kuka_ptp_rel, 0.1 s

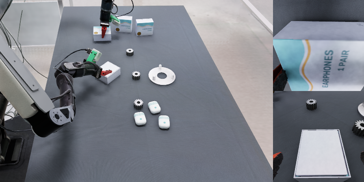R joints -8 144 -49 -106 -57 66, 354 -17 76, 65 62 -44, 69 -72 0, 99. L joints -20 127 -78 10 81 -49, 371 353 46, -18 0 -98, -3 -100 0, 88. Camera 369 -921 820, 12 70 -71, 99 -14 4

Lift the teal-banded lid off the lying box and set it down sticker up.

R: PTP_REL {A1 0.00, A2 0.18, A3 0.05, A4 0.06, A5 -0.59, A6 -0.20}
L: PTP_REL {A1 0.13, A2 0.06, A3 0.00, A4 0.55, A5 -0.18, A6 -0.07}
L: GRIP(83.7)
